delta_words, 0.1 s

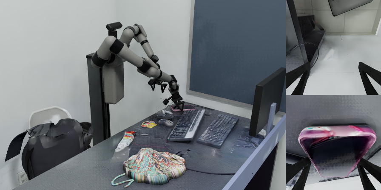R 283 820 1969, 34 94 6, -20 1 98, 84. L 122 733 2113, 0 100 1, -77 0 64, 89. Camera 839, 0 34 94, 100 0 0

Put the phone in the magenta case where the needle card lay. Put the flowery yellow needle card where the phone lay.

R left 2 down 2 near 1 tipaway 0 close 14 L right 0 open 1
